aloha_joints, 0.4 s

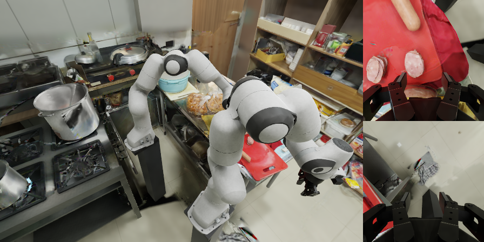R joints -35 -8 -4 -153 -1 146 -34, 326 -589 157, 1 -1 -100, -75 -66 0, 48. L joints -30 32 -19 -106 13 135 29, 436 -143 110, -1 -1 -100, -77 63 0, 58. Camera -389 -502 976, 49 55 -67, 74 -67 0
[-0.523, 0.554, -0.327, -1.845, 0.229, 2.357, 0.503, 0.68, -0.609, -0.142, -0.068, -2.671, -0.016, 2.540, -0.599, 0.56]

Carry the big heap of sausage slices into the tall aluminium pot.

[-0.562, 0.662, -0.299, -1.738, 0.264, 2.356, 0.474, 0.68, -0.608, -0.135, -0.066, -2.657, -0.014, 2.524, -0.572, 0.56]
